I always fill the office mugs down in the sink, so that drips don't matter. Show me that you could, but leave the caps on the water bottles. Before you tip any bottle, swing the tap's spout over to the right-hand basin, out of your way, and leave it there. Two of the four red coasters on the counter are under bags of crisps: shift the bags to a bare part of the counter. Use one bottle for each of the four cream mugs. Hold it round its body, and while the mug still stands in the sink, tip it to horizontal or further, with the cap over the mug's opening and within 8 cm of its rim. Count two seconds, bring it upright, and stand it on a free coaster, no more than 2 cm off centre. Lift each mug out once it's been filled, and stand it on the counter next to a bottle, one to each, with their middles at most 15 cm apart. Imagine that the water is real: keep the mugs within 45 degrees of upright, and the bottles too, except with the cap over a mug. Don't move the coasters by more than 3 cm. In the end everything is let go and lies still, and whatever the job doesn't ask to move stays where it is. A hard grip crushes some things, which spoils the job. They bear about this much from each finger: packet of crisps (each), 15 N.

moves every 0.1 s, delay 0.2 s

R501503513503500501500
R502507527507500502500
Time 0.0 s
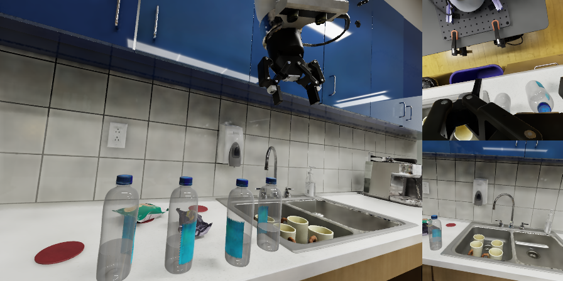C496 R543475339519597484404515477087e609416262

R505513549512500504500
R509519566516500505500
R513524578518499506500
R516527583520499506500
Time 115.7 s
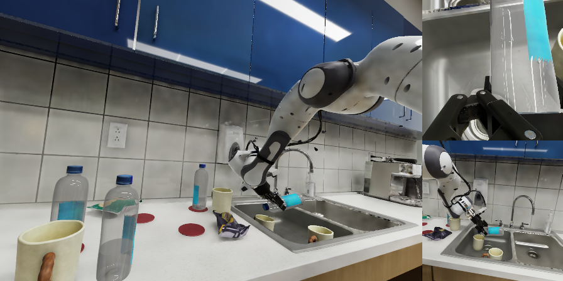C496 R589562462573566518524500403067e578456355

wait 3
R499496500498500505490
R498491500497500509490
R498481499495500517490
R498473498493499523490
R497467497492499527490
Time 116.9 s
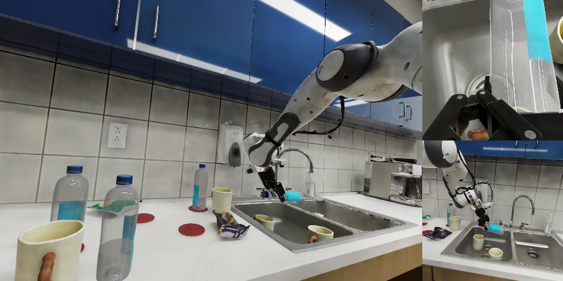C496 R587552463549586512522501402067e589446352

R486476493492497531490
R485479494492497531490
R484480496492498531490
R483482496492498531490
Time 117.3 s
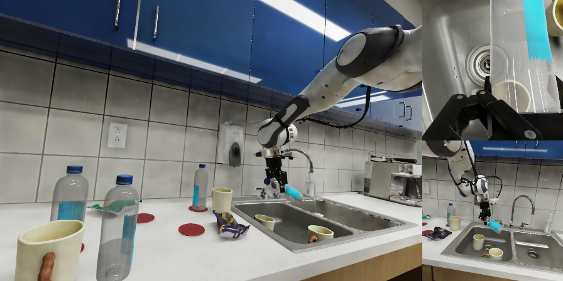C496 R584543461519598505522500402067e599439348

R481482496492498531490
R479482496491498531490
R477481496491498532490
R465479487492498531490
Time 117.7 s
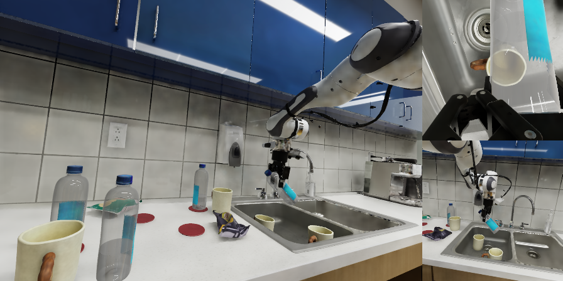C496 R580537459489599498522501402067e607437346

R455479479493499529490
R444479466495500524490
R437479453496501519490
R435477443497502514490
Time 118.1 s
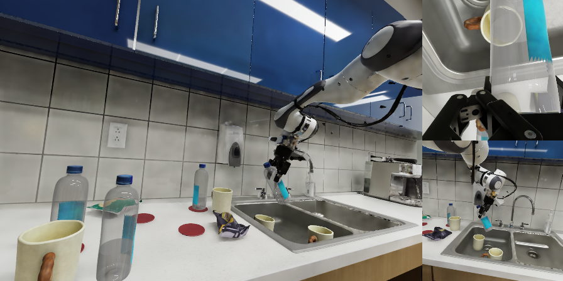C496 R570530454461592492521500402067e613436345

R436475440499503511490
R438475440500504510490
R441475441500505509490
R441477445500506509490
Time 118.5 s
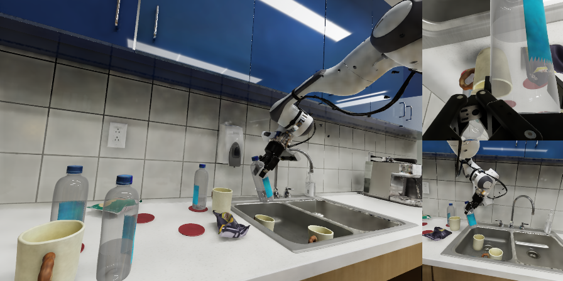C496 R548524439446584488519498402067e611429337

R440478449501506509490
R436479456501506510490
R432479461502505510490
R426483472502504510490
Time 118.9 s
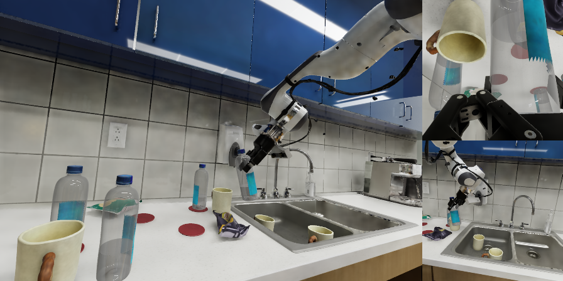C496 R527518422438578489514497401067e604421325

R420486481503504510490
R414490491502503510490
R411492498501503510490
R407496505499503511490
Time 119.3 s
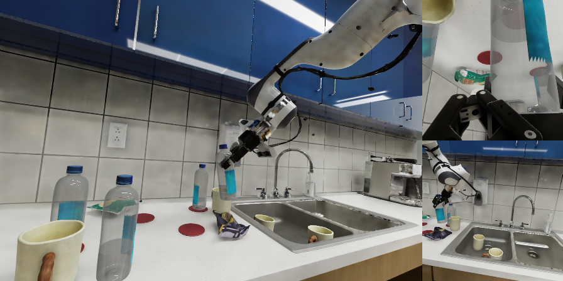C496 R506516410433574492511499401067e598418319

R402497512498503512490
R399499519497503512490
R398502523497503512490
R399507527497502511490
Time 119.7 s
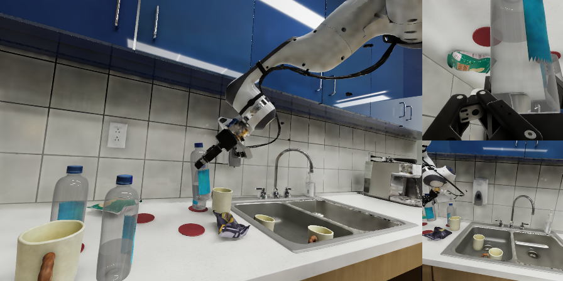C496 R481517405429570494509501400067e593422325

R400511529497502510490
R408519530498502509490
R416526530498502508490
R437534528498502506490
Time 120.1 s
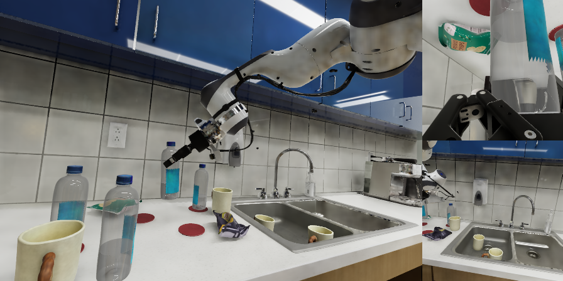C496 R455518405424565494509501400067e584432337

R455539526498502504490
R473538524499502503490
R484534523499502502490
R489530520
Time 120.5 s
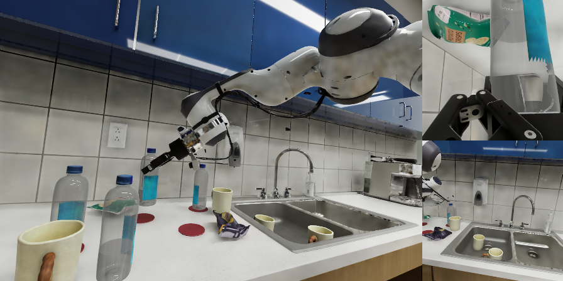C496 R438526407422562493508500400067e574444346

R491527518
R491520515
R491514514
R491509513
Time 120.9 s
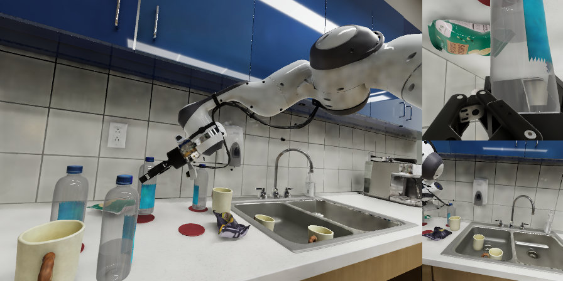C496 R437534409421561493507498400067e572450349

R492507513
R493507512
R493508512
R494507511
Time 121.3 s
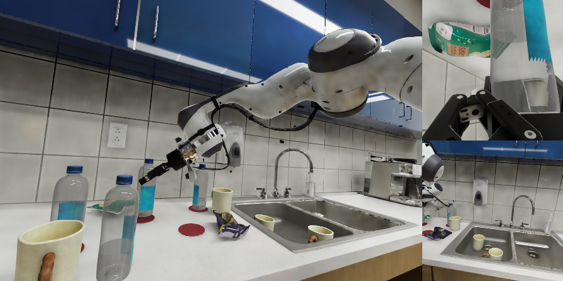C496 R436535410421561493507498400067e572451350

R495505510
R497501507
R498498504
R500497501
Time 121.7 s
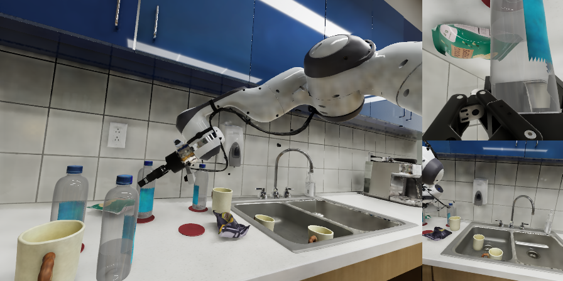C496 R435537412421561494507499400067e570454351

R501497499
R502499498
R502500497
R502500497
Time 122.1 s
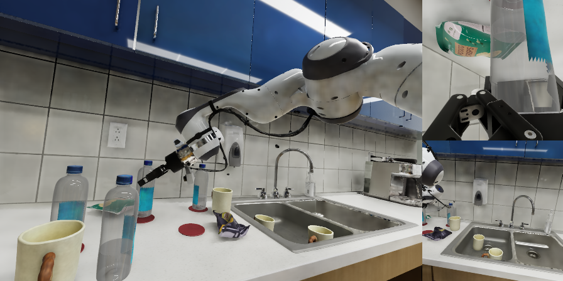C496 R434537413420560495506500400067e570455351

R502500497
R502500497
R502500497
R502500497
R503502497
R503505497
R503506497
R503507498
R502506500
R502505501
R502504501500501501521
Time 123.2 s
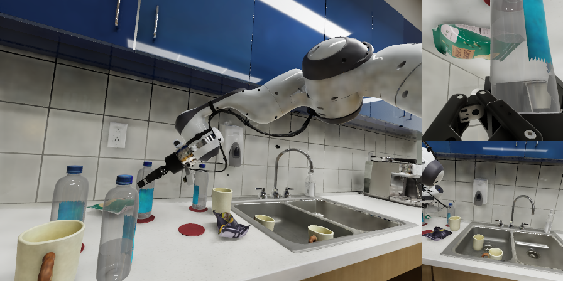C496 R434538412421561494507499400067e570455351

R501504501500500501521
R501503502501501501521
R501503502500501501513
R501503502
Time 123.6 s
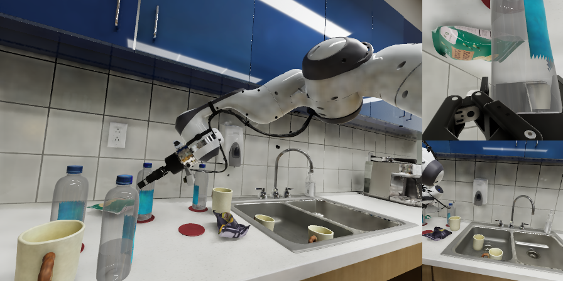C496 R435538412421561494507499400078e570455351

R501503501
R500503500
hold
hold
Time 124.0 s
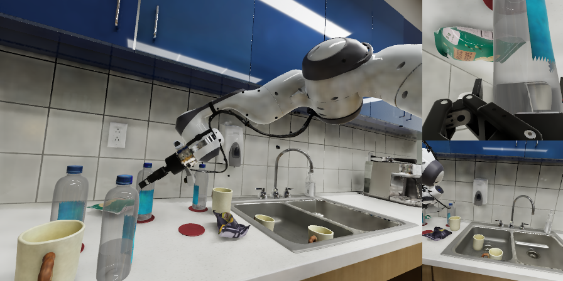C496 R435539413421561495507500400087e570455351

hold
hold
hold
R512491501
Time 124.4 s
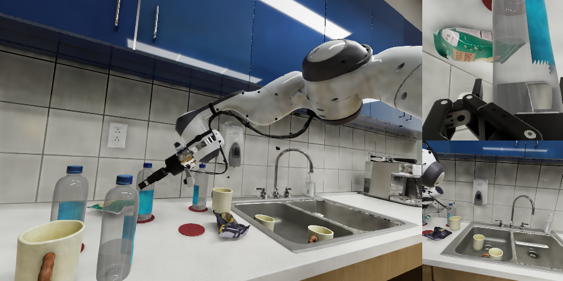C496 R435539412420560495506499400087e570456352

R524482502
R545470503501500499500
R563461503501500497500
R580467503501502491500
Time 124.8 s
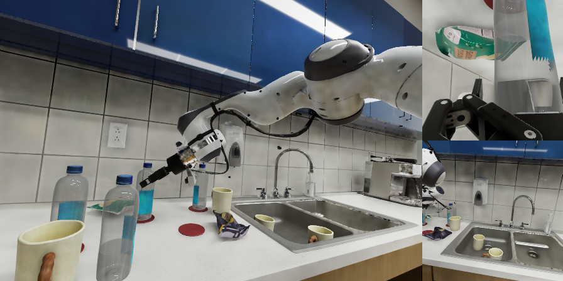C496 R437537414419559495506499400087e573454352

R592478502500504485500
R598493501499507480500
R601503501497509477500
R602507502496511475500
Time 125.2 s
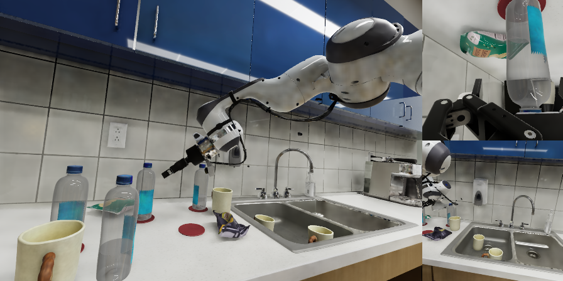C496 R456529419422562500502502400087e584443348

R602507504496511475500
R601504506496512475492
R601502507496512476492
R600500509495511477490
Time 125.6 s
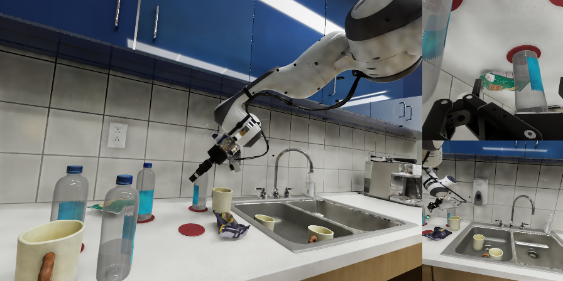C496 R483533423436577506492501400086e589431338

R598498510495510478500
R594504514495509481490
R590511517496508484495
R585522520496507486490
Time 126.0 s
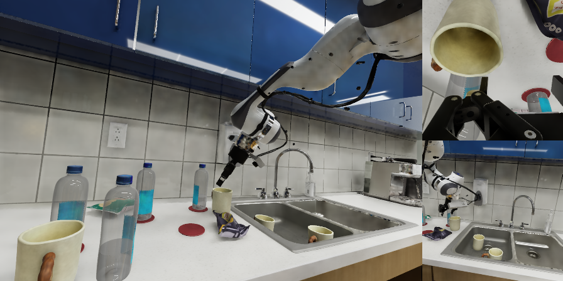C496 R512535428454588509483501401074e592426331

R581530523496507488494
R576537526496506490491
R572543529496505491500
R565545531496503492494
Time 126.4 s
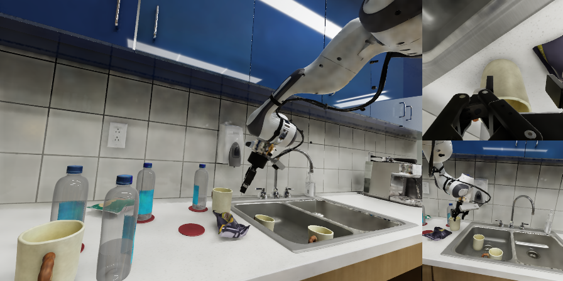C496 R537542435465593510477501403063e596426332

R559544535497502493500
R546536534498501495500
R536528531499501496500
R521515524500500497500
